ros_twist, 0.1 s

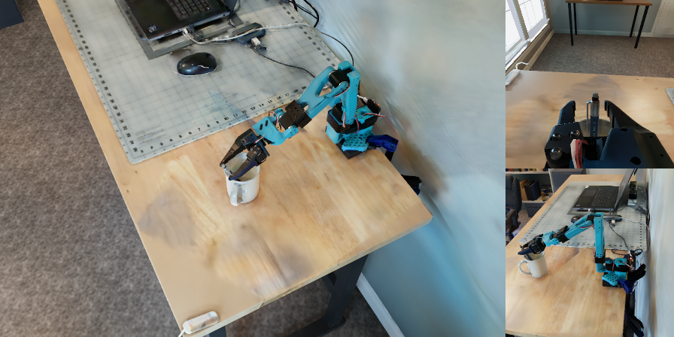R 322 11 123, 93 1 -36, 2 -100 2, 29. Camera 585 578 1024, -28 -50 -82, -87 49 0

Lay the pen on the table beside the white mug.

twist: {linear: {x: 0.000, y: 0.000, z: 0.000}, angular: {x: 0.00, y: 0.00, z: 0.00}}
gripper: {position: 0.000}
